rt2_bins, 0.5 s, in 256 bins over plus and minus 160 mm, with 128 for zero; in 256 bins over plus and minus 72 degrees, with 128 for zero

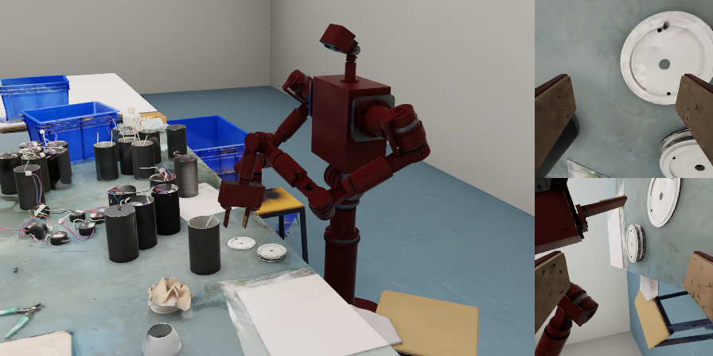R 367 23 100, 28 93 -25, -7 -24 -97, 69. L 488 159 82, 23 2 -97, -97 -10 -24, 60. Camera 948 1740 843, -32 -88 -34, -94 34 0

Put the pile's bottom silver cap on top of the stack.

0 128 128 128 128 128 128 16 130 126 126 127 134 128 50
